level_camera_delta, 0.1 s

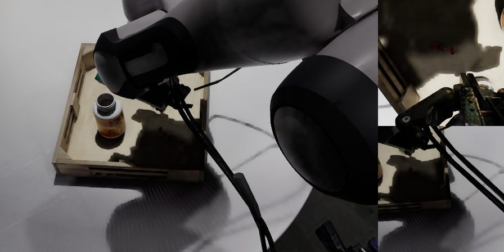R -56 769 560, 1 100 0, -86 1 52, 5. Camera 806, 0 83 55, 100 0 0

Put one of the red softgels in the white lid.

R492493533500500500495
